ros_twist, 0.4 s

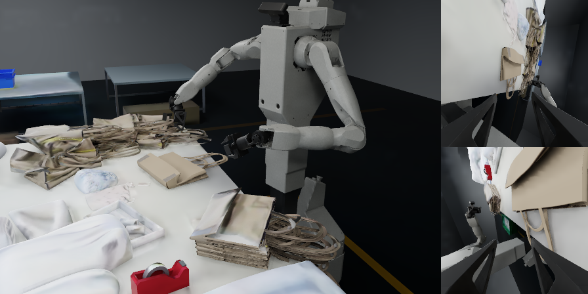R 371 -510 208, 26 84 -47, -14 -45 -88, 62. L 506 131 280, 27 -84 -47, 13 -45 88, 62. Base. Head 0 52. Camera 1574 1619 960, -54 -77 -34, -82 57 0

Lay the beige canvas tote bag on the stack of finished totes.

right_twist: {linear: {x: 0.000, y: 0.000, z: 0.000}, angular: {x: 0.00, y: 0.00, z: 0.00}}
right_gripper: {position: 0.062}
left_twist: {linear: {x: 0.000, y: 0.000, z: 0.000}, angular: {x: 0.00, y: 0.00, z: 0.00}}
left_gripper: {position: 0.062}
cmd_vel: {linear: {x: 0.032, y: -0.036}, angular: {z: 0.028}}
head: {pan: 0.00, tilt: 0.00}
